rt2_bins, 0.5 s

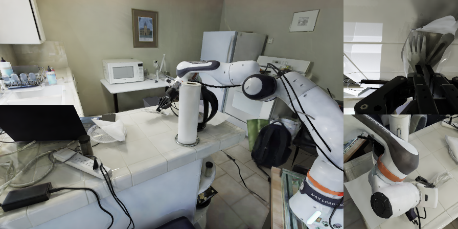R 818 -113 44, 30 65 -70, -90 44 3, 10. Camera 275 674 468, 45 -79 -42, -86 -50 3

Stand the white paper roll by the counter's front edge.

0 128 127 127 128 128 128 74
